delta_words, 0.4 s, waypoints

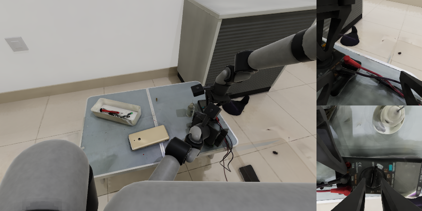R 220 490 459, -16 99 -4, -11 2 99, 20. L 229 500 379, 76 32 57, 62 -7 -78, 89. Base. Camera 543, 0 72 69, 100 0 0

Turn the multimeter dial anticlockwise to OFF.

R left 4 up 28 ccw 1 open 1 L left 2 up 5 near 5 tipnear 4 tipleft 3 open 1 B500500500
